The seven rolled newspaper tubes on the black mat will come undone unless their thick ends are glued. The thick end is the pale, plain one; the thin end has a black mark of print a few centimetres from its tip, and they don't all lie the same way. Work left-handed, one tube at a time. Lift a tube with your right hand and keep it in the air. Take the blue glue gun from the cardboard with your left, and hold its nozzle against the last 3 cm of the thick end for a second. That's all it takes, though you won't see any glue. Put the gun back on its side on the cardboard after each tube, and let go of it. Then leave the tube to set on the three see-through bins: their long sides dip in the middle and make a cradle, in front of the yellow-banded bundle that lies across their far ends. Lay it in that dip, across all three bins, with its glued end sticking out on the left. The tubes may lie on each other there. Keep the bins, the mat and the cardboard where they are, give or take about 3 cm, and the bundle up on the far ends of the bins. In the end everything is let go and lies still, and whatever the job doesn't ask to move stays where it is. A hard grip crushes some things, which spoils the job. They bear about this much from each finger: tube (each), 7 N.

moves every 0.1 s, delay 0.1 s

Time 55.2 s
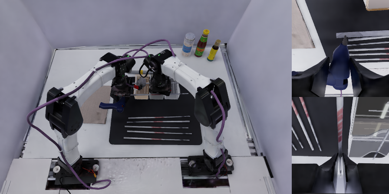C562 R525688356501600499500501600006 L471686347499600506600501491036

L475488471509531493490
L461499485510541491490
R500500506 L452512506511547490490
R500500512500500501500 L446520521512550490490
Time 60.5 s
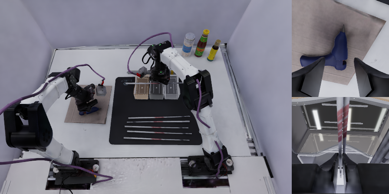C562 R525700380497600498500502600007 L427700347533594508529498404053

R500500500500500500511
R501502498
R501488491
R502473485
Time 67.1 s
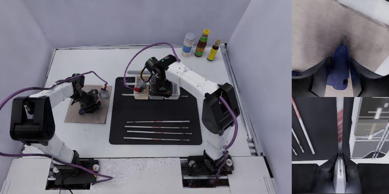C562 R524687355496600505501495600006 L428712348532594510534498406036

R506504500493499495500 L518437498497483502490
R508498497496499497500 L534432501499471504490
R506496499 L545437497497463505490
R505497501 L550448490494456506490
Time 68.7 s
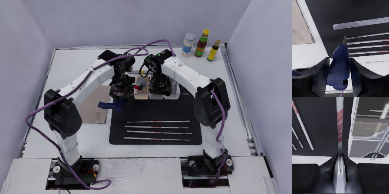C562 R525688356501600498500502600006 L472682345501600504599499487036

L498490511504496500490
L498490510504497500490
L499490510505497500490
L498490510505497500490
L498491510504497500490
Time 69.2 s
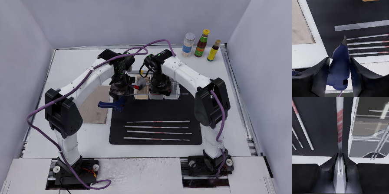C562 R525688356501600498500502600006 L471682346501600504599500489036

L499491509504497500490
L498494506503498500490
L499499502
hold
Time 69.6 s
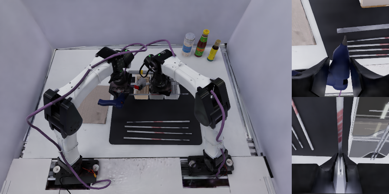C562 R525688356501600498500502600006 L471679348501600508600500491036

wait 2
L501506498
L501511498498500501490
L501515497
L502516498
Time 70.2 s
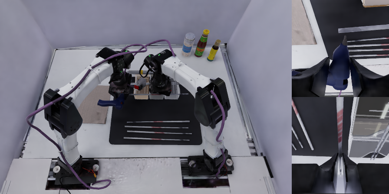C562 R525688356501600498500502600006 L471680348500600507600501492036

L503515498
L504513500
L505510501
L505508501
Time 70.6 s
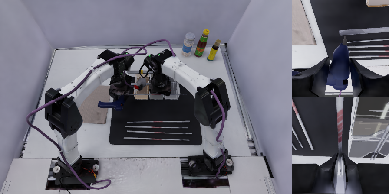C562 R525688356501600498500502600006 L470683347499600506600502492036

L504507500
L504506500500502500490
L504507499
L504506499
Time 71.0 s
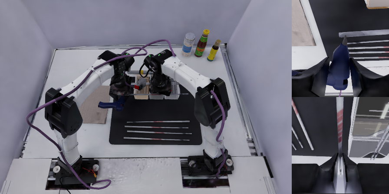C562 R525688356501600498500502600006 L470684347499600506600501493036

L504507499
L504507499
L504508498
L503508498
L503507498
L504505499
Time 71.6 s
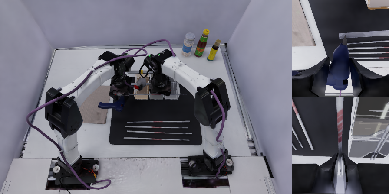C562 R525688356501600498500502600006 L470685347499600506600502493036

L504504499
L504505499
L503504499
L502503500
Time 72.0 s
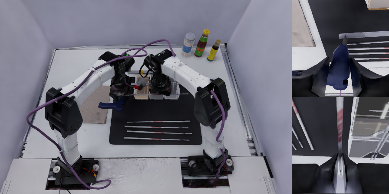C562 R525688356501600498500502600006 L470686347499600506600502493036

L502501500
hold
hold
hold
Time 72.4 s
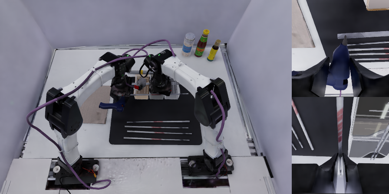C562 R525688356501600498500502600006 L471686347499600506600501492036

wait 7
L499489498502500498490
L499478496504500497490
L496477482506509495490
L493477468507519494490
L474488471509531493490
L459498486510539491490
R500500505 L449512507511544490490
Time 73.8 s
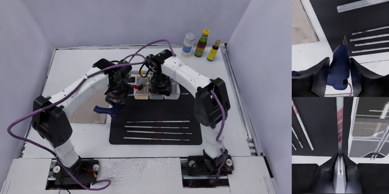C562 R525688356501600498500502600006 L466684337502600508597500474036

R500500511501500501500 L443519522511547489490
R501500519502500501500 L445521529512551488490
R502504524 L448520529513554487490
R502507527500499500500 L452523528514556487490
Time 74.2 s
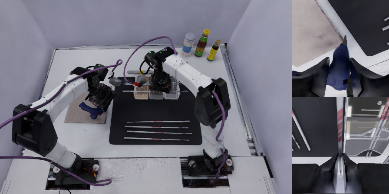C562 R525686360498600502501498600006 L445692339512599508580495440036

R502509527 L455526526515556487490
R504509524498498499500 L471530521514548488490
R504507524498498499500 L485534517511539490490
R504508523497498499500 L500533512508526492490
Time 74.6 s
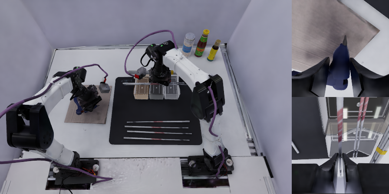C562 R524686370496600506502494600006 L429701344524597507547494412036

R504508523497498498500 L506527510507516493490
R504510523496498498500 L506518510506508494490
R504511521495498497500 L505512509505504494490
R505514516494498497500 L505508508504501494490
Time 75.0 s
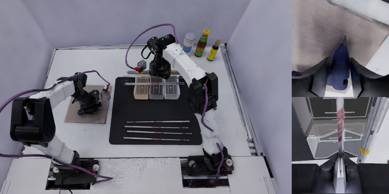C562 R524685381495599509502492600006 L428710345528596505530496405036

R506516510494498497500 L505507505503500494490
R507518499493498496500 L505505503502500494490
R505518495493498497500 L505503502502500495490
R503514494495498498500 L504502502501499495490
